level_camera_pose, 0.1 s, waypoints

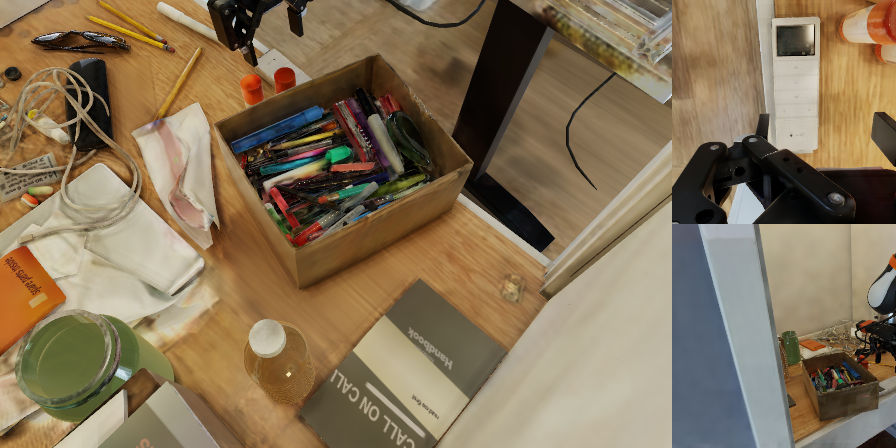R -84 494 514, 4 100 -4, -73 0 -68, 76. Camera 572, 0 89 45, 100 0 0
R479623379504600496427500432076

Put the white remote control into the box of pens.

R482624381501600499427500432076
